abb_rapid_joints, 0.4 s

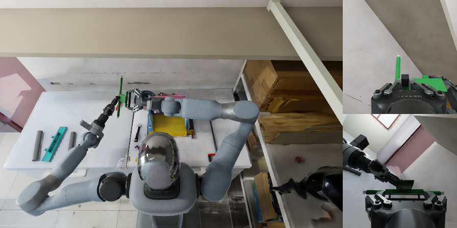R joints 60 62 -78 109 71 -9 4, 475 227 373, 39 88 -28, 73 -11 67, 88. L joints 117 -12 -71 -115 -120 -14 34, 502 290 352, 78 -53 34, -62 -54 57, 18. Camera -174 -43 1177, 56 1 -83, 1 -100 -1
T_ROB_R: MoveAbsJ [60.1,62.3,-77.6,109.3,71.2,-9.3,4.0], vmax, fine, tool0;
T_ROB_R: g_MoveTo 88.0;
T_ROB_L: MoveAbsJ [116.5,-11.9,-70.9,-115.2,-119.8,-14.4,34.0], vmax, fine, tool0;
T_ROB_L: g_MoveTo 18.0;

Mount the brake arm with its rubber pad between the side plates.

T_ROB_R: MoveAbsJ [60.8,61.4,-77.4,110.2,71.6,-9.7,3.6], vmax, fine, tool0;
T_ROB_R: g_MoveTo 47.4;
T_ROB_L: MoveAbsJ [116.6,-12.0,-71.0,-115.3,-119.8,-14.3,33.6], vmax, fine, tool0;
T_ROB_L: g_MoveTo 0.0;
